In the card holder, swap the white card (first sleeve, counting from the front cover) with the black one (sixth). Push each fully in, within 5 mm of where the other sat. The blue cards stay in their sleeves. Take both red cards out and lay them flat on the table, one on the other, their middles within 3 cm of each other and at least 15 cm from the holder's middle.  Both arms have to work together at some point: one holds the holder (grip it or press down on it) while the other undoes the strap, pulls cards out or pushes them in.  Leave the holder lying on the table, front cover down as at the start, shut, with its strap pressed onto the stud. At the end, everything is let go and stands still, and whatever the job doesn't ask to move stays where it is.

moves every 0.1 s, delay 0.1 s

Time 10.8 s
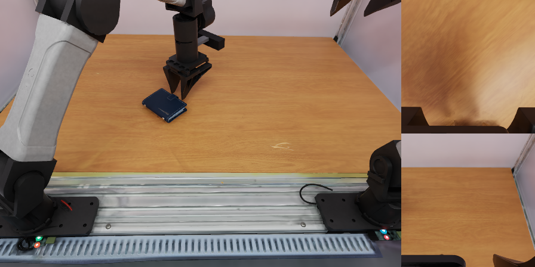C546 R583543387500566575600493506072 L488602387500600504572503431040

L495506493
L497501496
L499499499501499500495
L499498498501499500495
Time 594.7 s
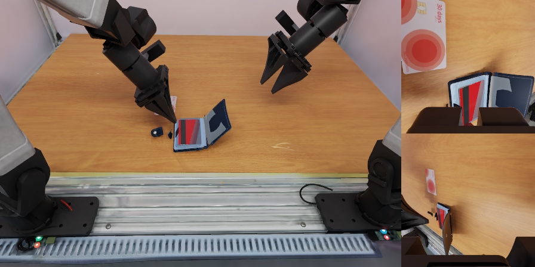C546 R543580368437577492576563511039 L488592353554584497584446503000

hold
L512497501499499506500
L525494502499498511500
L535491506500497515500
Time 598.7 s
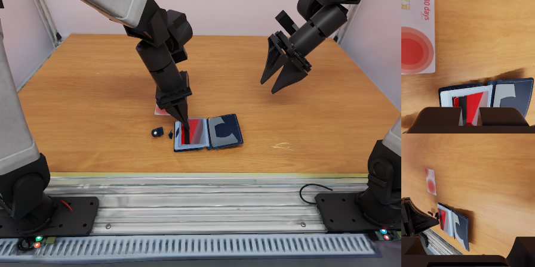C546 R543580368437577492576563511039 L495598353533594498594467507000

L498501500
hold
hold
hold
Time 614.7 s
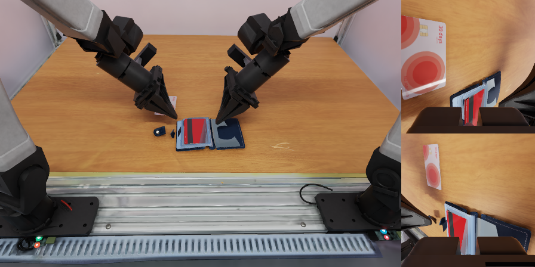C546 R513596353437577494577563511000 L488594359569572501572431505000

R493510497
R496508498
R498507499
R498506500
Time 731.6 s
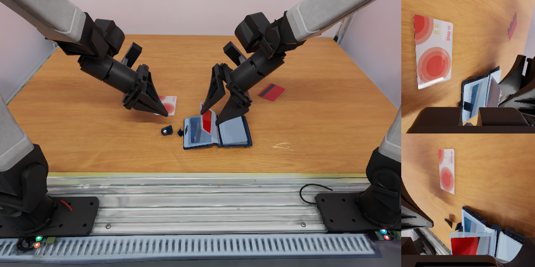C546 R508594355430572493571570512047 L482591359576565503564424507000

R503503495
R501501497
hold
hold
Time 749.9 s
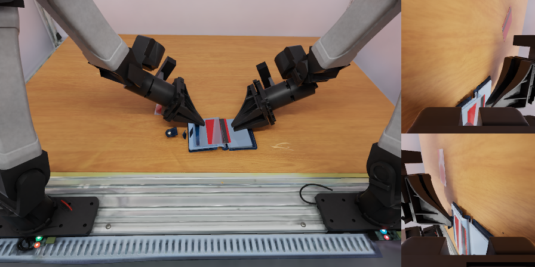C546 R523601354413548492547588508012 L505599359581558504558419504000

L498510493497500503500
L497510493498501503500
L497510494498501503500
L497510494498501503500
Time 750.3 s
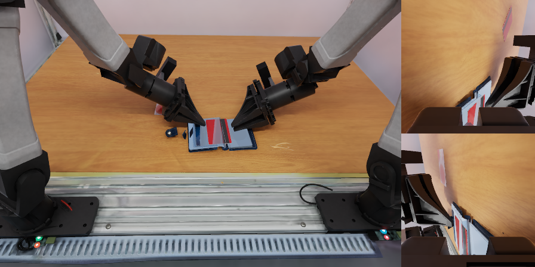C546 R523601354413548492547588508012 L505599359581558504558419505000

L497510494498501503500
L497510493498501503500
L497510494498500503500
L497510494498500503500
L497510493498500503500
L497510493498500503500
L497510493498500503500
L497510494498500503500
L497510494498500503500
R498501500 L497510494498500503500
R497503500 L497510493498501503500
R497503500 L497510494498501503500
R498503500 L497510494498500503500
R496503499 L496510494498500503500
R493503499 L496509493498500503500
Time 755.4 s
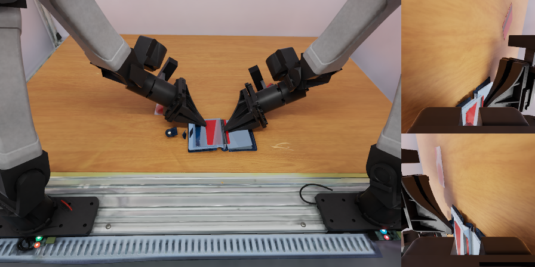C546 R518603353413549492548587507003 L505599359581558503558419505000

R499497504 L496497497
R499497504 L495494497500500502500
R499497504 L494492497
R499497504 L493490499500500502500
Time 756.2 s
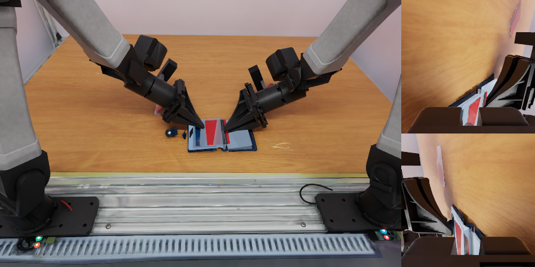C546 R518603353413548491548588507003 L504599357579562500561422509000

R506488505501501505497 L498490505504500499500
R510486505501501506498 L498490505504500499500
R513486505502501506498 L499491506505500498500
R515486505503501506498 L499491507504499498500
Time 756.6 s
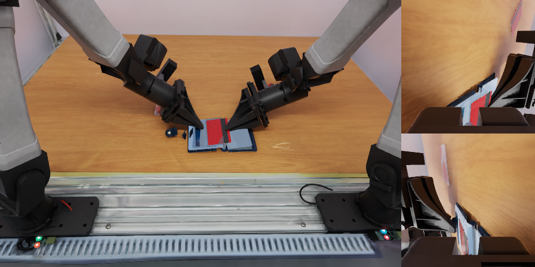C546 R519601353411544490544590506002 L504599356578562500562422508000

R517487505503501506499 L500491505503499498500
R519487504503501506499 L501492503502500497500
R519488504504500506500 L501494502
R519487505506500506500 L501496501
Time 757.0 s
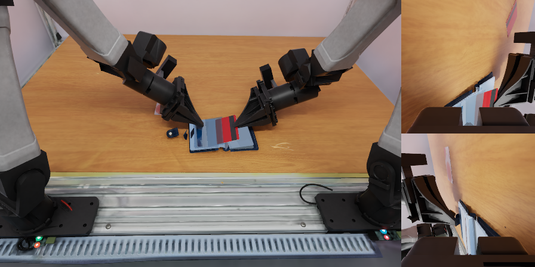C546 R524599353409540490540592502001 L504598357578562502562422505000

R513489507507500505500 L500497500
R509486510508500504500 L500497500
R508483510507500503500 L500498500
R508482511508500503500
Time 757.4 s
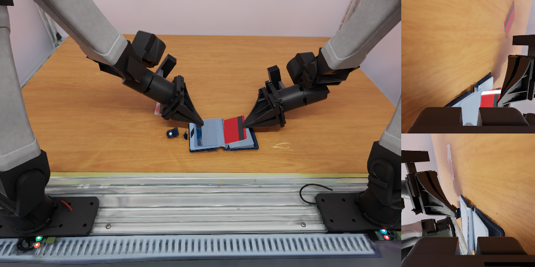C546 R528598352408537489537593501000 L504597358579561502561421505000

R506485513509501503500
R505487512509501502500
R506487511507501501500
R507486511506501501500
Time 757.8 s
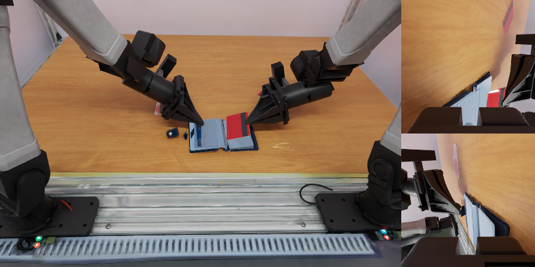C546 R530595352407535488535594502000 L504597357580561501561421505000

R507485513507501502500
R506488512508501501500
R504490511508501501500
R503492511507501501500
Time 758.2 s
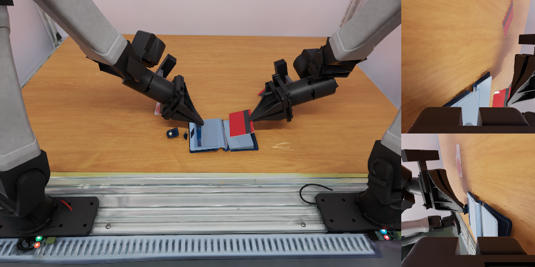C546 R531593352407534488534594502000 L504597357580561501560421505000

R503492511506502500500
R503493511506502500500
R503493510505502500500
R502495509504501500500
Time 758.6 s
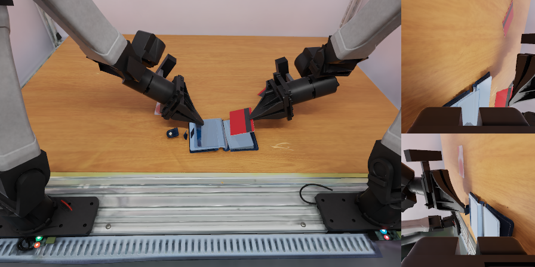C546 R531592353406533489533594504000 L504597357580561501560421505000

R501497505503501500500
R500499502
hold
hold
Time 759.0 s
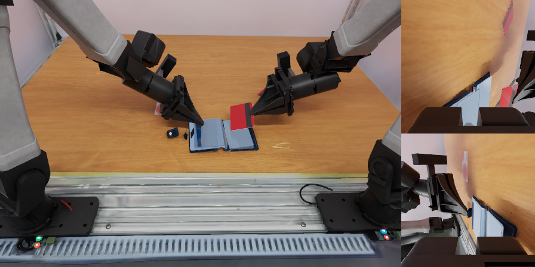C546 R532590355406533491533594508000 L504597357580561501560421505000

R500502499
R500502499
R501502498
R501502498
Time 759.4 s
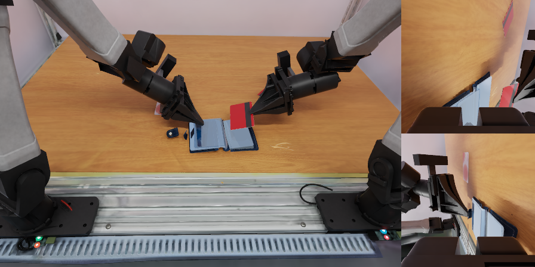C546 R532590355406533492532594509000 L504597357580561501560421505000

R501502498
R500502497
R500502498
R510504509499505499500 L497500498
R519505522499511499500 L494501497
R519505523499511499500 L494501496
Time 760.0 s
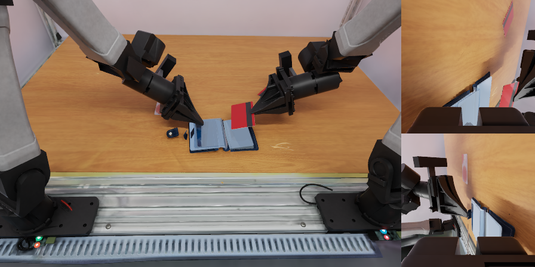C546 R533591357406533495533594507000 L503597357579561501561421506000

R520507525498512498500 L493499495
R521508528497512498500 L493497495
R518508525497511499500 L494496496
R519509528497512499500 L496498496
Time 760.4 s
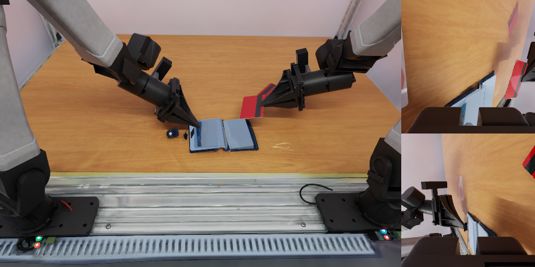C546 R541592365407535509535594503000 L501598356579561502561421508000

R521507533497513499500 L498500496
R519507528496511499500 L499501496
R520507531496512499500 L500501497
R522507535498513499500 L499502496
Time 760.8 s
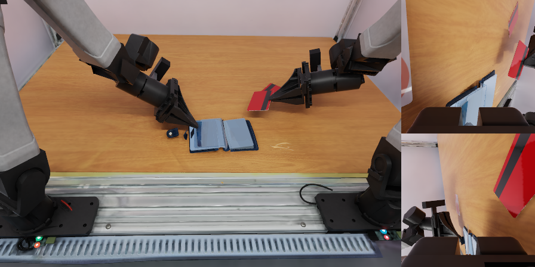C546 R547593373409536521536593498000 L500598356579561502561421508000

R519506530497512499500 L499503496
R521507531496513500500 L499503496
R523508534496514500500 L500502497
R520508529495512500500 L499502496
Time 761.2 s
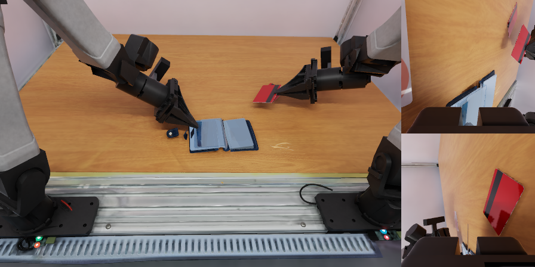C546 R554594382413537534537593494000 L500598356579561503561421507000

R522508531495513500500 L499504496500502500500
R523508535497514500500 L499506495499502501500
R521507531497513500500 L499506497
R510511521496508501500 L499508496
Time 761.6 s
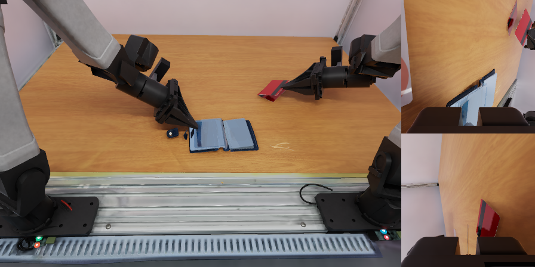C546 R561596391420537546536592488000 L500598356579561502561421506000

R500516513497503503500 L499510496497501502500
R495520510498501503500 L498512495496500502500
R493521507497500504500 L498512495496500502500
R494516504497500503514 L499510496496500502500
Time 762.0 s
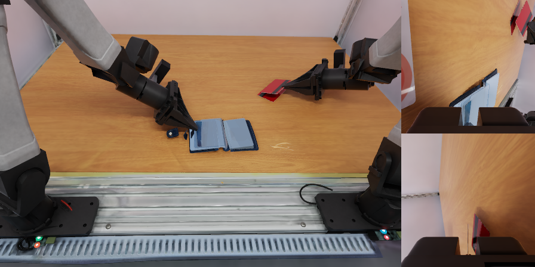C546 R563599395422536551535593487000 L500600355579561501561421506000

R493512501496499503508 L499508497497500502500
R494508500497499502507 L499508497497500502500
R494508499497499501500 L499508497497500502500
R494508498497498501506 L499508497497500502500
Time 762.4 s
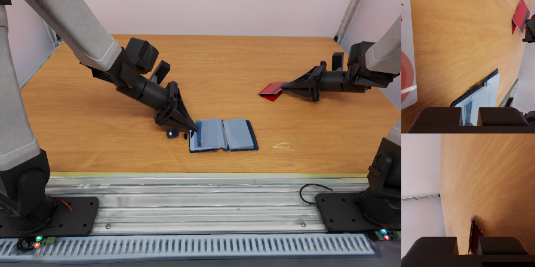C546 R563601396422535552533593486004 L500600355579561501561421507000

R494508498497498501500 L499508497497500502500
R496507499 L499508497497500502500
R498503501 L499507497
R500500502500500500506 L501507498
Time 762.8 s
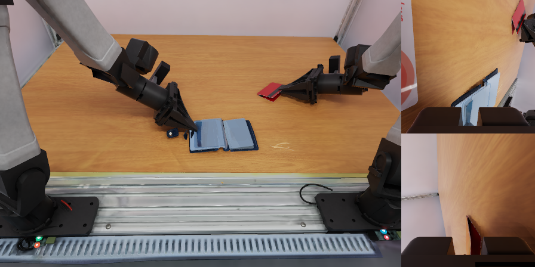C546 R561603395421536550532593484006 L500600355580560500560420507000

R500498502501500500506 L502507499
R505498499501500500505 L503507499
R509497497 L504507499
R511496495501499499500 L505506498
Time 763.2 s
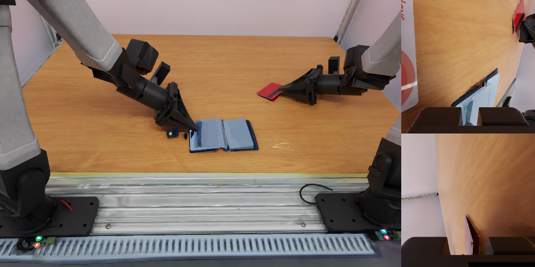C546 R561603395421536549532593483011 L500600355580560499560420509000

R510495497503499499500 L505506498
R512495497503500498500 L505506498501500503500
R513495497503501498500 L505506499501500503500
R514495496503502497500 L506506499501500503500
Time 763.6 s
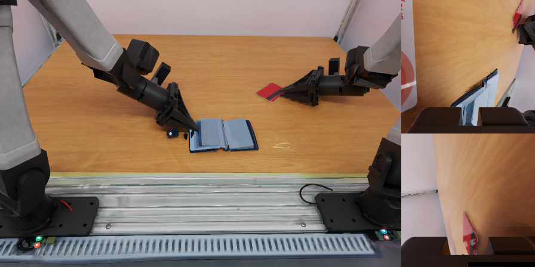C546 R562603393419536547532593482011 L501600355580560499560420510000

R516494496503503497500 L506507498502500503500
R516494496503503497500 L506507499502500503500
R512494498503502497500 L504507498501500503500
R509494499503501497500 L503507498501500503500
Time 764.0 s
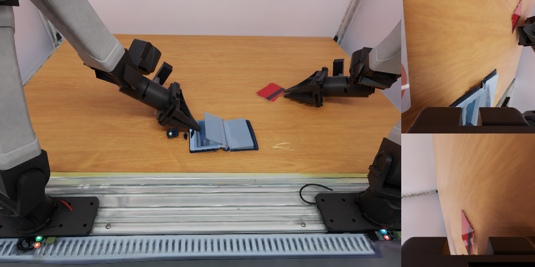C546 R565603392420537547532593481011 L502600355580560499559420509000

R507494500504501497500 L502507498501500503500
R507494501504502497500 L502507498501500503500
R507493501503502498500 L502507498501500503500
R506494501503502498500 L502507498501500503500
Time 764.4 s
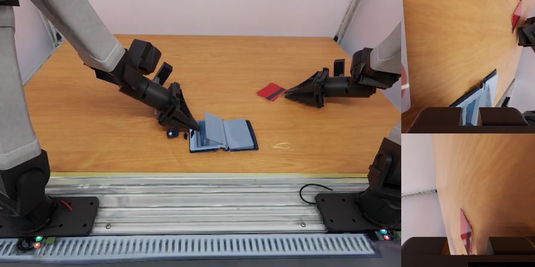C546 R565603391420537547532593481011 L502600355580559499559420510000

R505494501503501498500 L502507498501500503500
R502496499 L502507498501500503500
R500499498 L502507498501500503500
R499501497 L502507498501500503500
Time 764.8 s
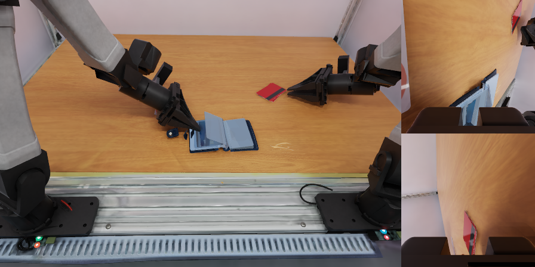C546 R567601393421537549534593484011 L502600355580559499559420510000

R499501497 L502507498501500503500
R499501498 L502507498501500503500
L502507498501500503500
L502507498501500503500
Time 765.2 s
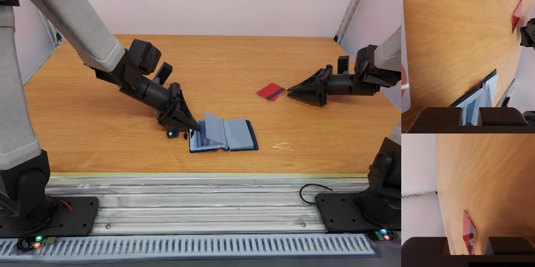C546 R567602392421537549534593484011 L502600355580559499559420510000

L502507498501500503500
R502491492498497496507 L505507498501500503500
R504482485495493492507 L507507499501500503500
R509474488501490488511 L507504499502500503500
R514470497509487484507 L505502499503500503500
R509476495511484481513 L504499500504500502500
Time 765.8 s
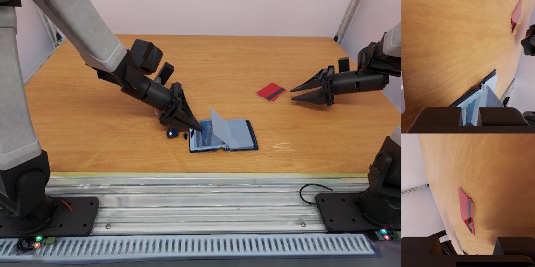C546 R566596382419547536537588470022 L503600355580559499559420510000

R501484489511481480509 L503497500505500501500
R496489485509479480514 L506495501505500502500
R492491483508478480508 L508494500505500502500
R492490484507478480513 L510492501505500503500
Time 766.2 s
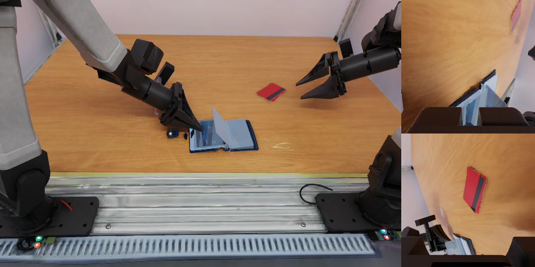C546 R566589375422558522554581479039 L503600355580560499560420509000

R492489483506478481508 L511490501504500503500
R492489484506479481514 L514486502504500505500
R492489483505479481509 L518483503504500507500
R492488483504480482514 L521479503504500507500
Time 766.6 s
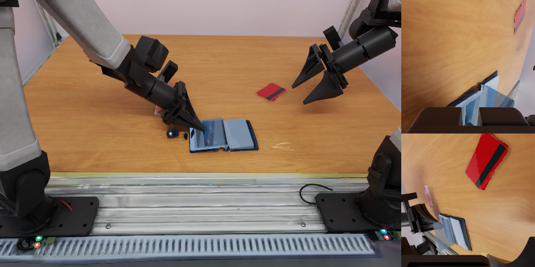C546 R562585367428569507569572492052 L504600355577563500563423509000

R493487483503480482508 L522476506505500506500
R497492493504486487505 L524474509506499506500
R501496503505492492500 L528472512507499507500
R502499509504497496500 L531471514507499507500
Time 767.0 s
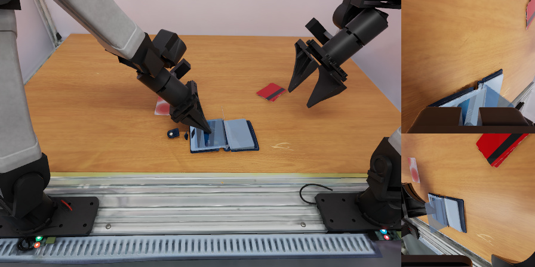C546 R559580358441581492580559508067 L509599353566575495575434510000

R501498509503498498500 L531472515507498506500
R500497509503499499500 L529482513506498506500
R499496509503499499500 L527491511504498506500
R498497507 L526495509503498507500
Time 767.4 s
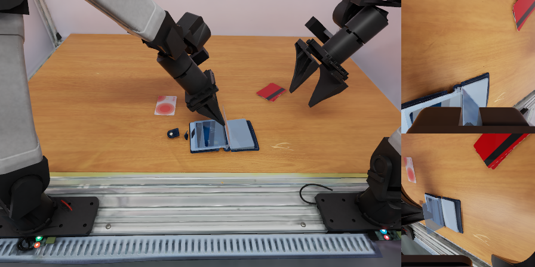C546 R560580359443582493582557510067 L517595355558582497582442507000

R498499504 L526495509503498506500
R499501502 L528497510504498506500
L528501510504498507500
L522502508504498504500
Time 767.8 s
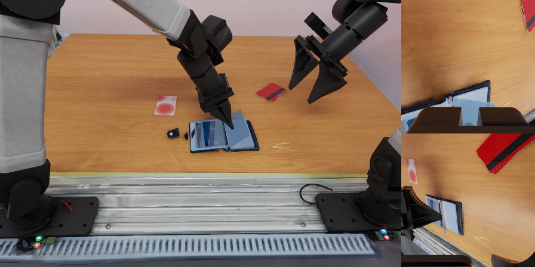C546 R560580360444583494582556512067 L523599355547588496588453507000

L517501508503498500500
L508487507503498495500
L503480506503498493500
L499473505503498491500
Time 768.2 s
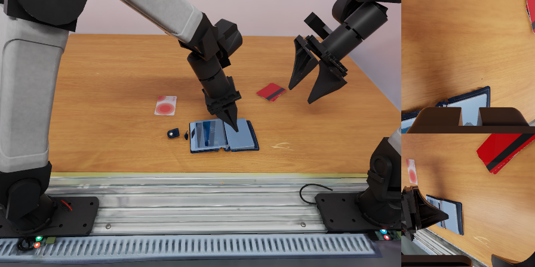C546 R560580360444583494582556512067 L525601356544590497590456507000

L496466503503499490500
L482465503502499485500
L473465504503499479500
L478469502503501482500
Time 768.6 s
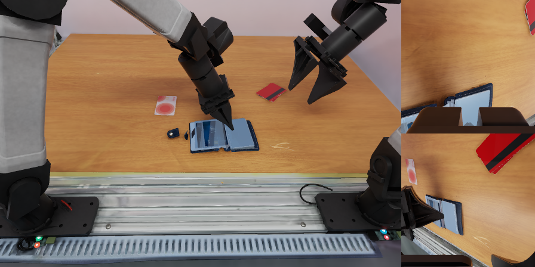C546 R560580360444582494582557511067 L521599356550587499587451509000

L476473499502503482500
L478473498504504480500
L480473496503504482500
L483477498504504483500
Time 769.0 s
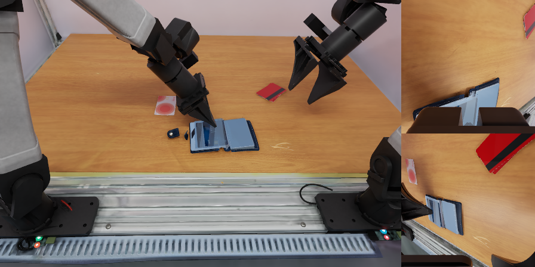C546 R560580360444582494582557511067 L510597356560580500579440511000

L489481498505504483500
L489485497504504484500
L494483497503504488500
L496482498504504488500
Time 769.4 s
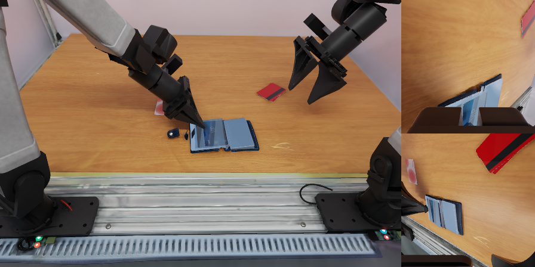C546 R560580360444582494582557511067 L504598356568573501572432511000

L498482500505504488500
L495484500505503489500
L495484501505502490500
L496484501505502490500
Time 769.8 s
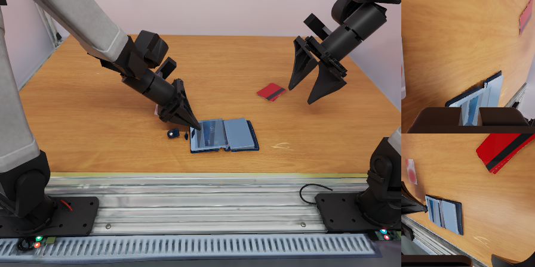C546 R560580360444582494582557511067 L502599355573569500568428510000

L496484501505502490500
L497484501505502491500
L499484502504503492500
L501483502504503493500
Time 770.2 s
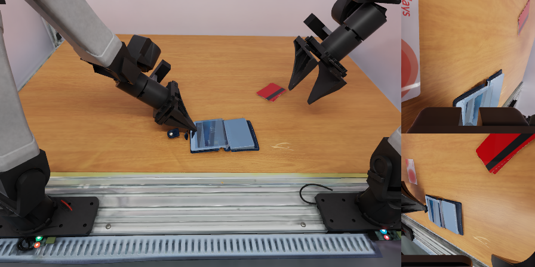C546 R560580360444582494582557511067 L499600355576565501565425510000

L503483503505502494500
L503484503505502494500
L503484503505502495500
L503484503504502495500
